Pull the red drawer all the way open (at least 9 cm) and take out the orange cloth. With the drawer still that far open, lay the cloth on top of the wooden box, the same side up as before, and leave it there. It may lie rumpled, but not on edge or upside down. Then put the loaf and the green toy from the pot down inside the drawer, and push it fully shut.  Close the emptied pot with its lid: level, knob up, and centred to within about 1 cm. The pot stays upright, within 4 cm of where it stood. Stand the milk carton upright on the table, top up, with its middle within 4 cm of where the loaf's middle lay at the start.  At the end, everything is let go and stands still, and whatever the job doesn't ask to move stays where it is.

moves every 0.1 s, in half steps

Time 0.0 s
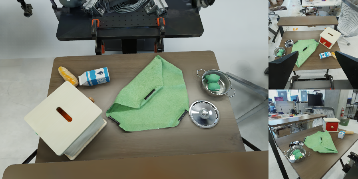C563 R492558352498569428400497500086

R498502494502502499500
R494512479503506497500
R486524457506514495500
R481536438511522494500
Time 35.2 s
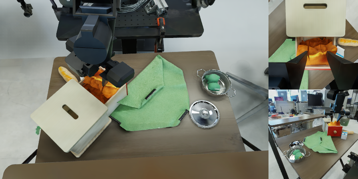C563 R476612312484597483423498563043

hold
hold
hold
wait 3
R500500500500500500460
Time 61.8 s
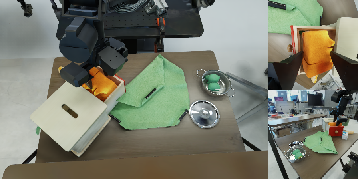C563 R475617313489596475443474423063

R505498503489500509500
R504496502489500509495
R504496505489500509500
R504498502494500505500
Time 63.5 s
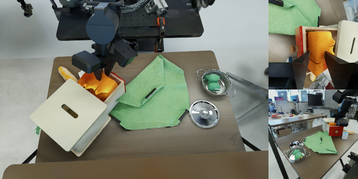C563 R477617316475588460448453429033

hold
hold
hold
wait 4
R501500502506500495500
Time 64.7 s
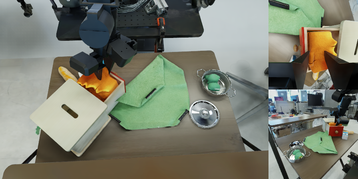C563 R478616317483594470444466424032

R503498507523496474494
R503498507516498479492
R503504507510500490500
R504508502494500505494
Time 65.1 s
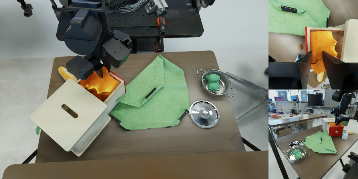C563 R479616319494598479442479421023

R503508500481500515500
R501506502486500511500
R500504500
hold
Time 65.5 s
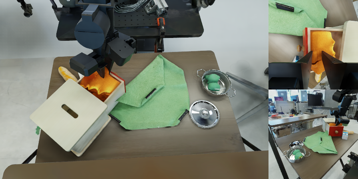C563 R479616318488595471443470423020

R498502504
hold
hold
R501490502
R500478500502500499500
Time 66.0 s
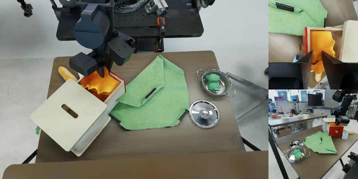C563 R479615318488595472443470423020

R500470500
R500468500503500497500
R498472501
R491480489500500500527
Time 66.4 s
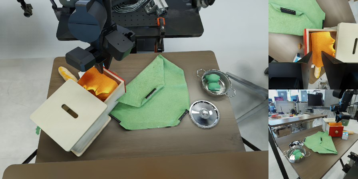C563 R479610318490596473443472423026

R484490480498500501527
R480494478497500503515
R480494478
R481494477497500503500
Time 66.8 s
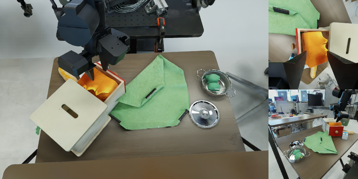C563 R476609314489595472443471423047

R484494480
R483496483497500503523
R482496478497500503523
R481496477497500503512
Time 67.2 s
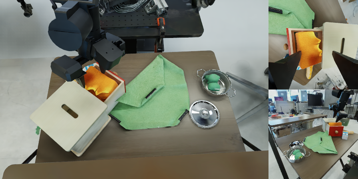C563 R472609309488595470443469424072

R481492477
R481492477497500503500
R485494481
R489500486
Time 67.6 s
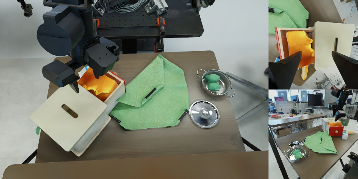C563 R469608305486594469444467424070

R490504490
R495510494
R497510497
R498512501
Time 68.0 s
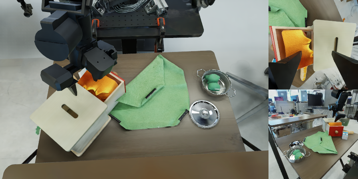C563 R468610304486594469444467424070

R503510503502500499500
R509508511505500496500
R510504515505500496500
R512504518505500496500
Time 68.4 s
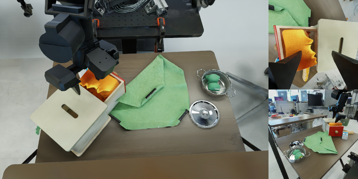C563 R469612307488595472444470423070

R511504517505500496500
R510504512
R509504511503500497500
R506504511
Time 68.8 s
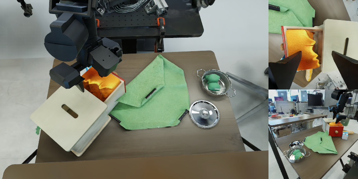C563 R471613309490596474443473422070

R506502511
R506504511
R506504508502500499500
R502502506
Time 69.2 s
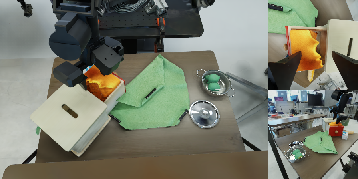C563 R473613311490596474443473422070

R503502503498500501500
R501504504495502504500
R502506506495502504500
R502508506495500504500
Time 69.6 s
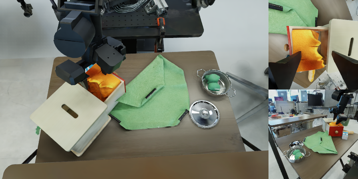C563 R473614312488595472443471423070

R504506505495500504500
R503506503494500505500
R500504500491500505500
R499506498491500505500
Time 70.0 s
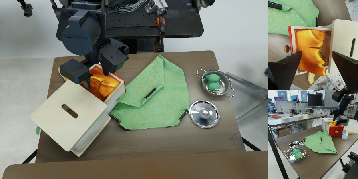C563 R474616312486594468444466424070

R498508501492500506500
R500506500494500505500
hold
hold
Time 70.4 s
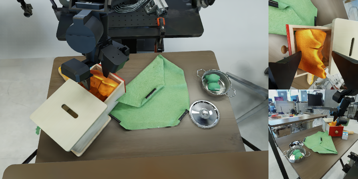C563 R474617312483592464445461426070

hold
hold
R501500502504504505492
R504500502506506511492
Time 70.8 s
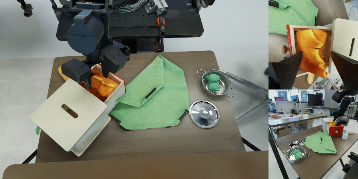C563 R474617312481592466445461426062

R506504501516502500494
R503508500523500487500
R499504498516500487500
R500504503506500495500
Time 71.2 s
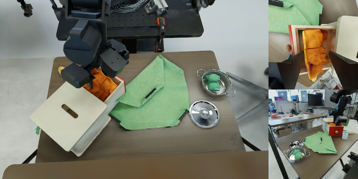C563 R474618313486596477442473423056

hold
hold
hold
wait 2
R504502502501498489493
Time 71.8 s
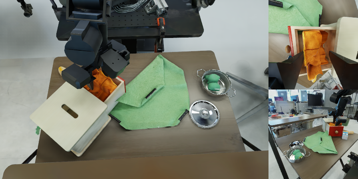C563 R475618312486596477443473423056

R505504503504496479493
R504504502504496479495
R505506503502496480496
R507506505502496480494
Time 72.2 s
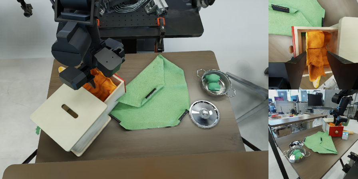C563 R476619313500598478441482421042

R504506505503498482500
R505504503502498480500
R505504503500498477495
R504502502499498486465
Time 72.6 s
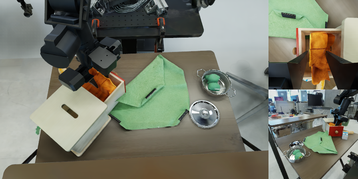C563 R477620314515597479440492420034

R501502502501500494469
R502502499500500500483
R500502500500500500485
R500502500500500500485
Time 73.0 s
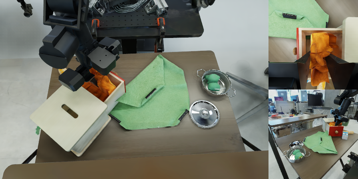C563 R477620314515597479440492420025

R500502500500500500485
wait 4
R501492502
R503484503
R505478506
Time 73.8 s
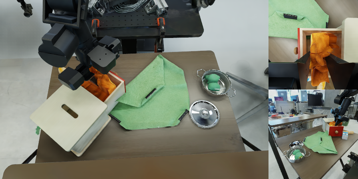C563 R477619315515597479440492420025

R505478509
R508480509
R508484509
R506486508
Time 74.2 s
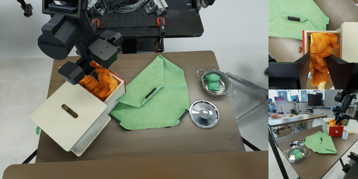C563 R479615316515597479441492420025

R505486506
R504484505
R504480505
R501486502
